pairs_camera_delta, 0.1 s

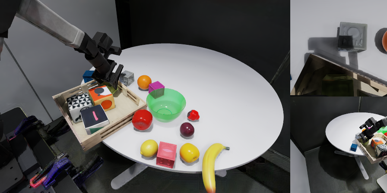R -173 -51 735, 22 37 90, 90 28 -33, 74. Camera 484, 0 -76 -65

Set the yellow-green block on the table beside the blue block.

position x=+0 y=-1 z=+0 rotation rx=+0.1 ry=+0.1 rz=-0.1 grip=-5
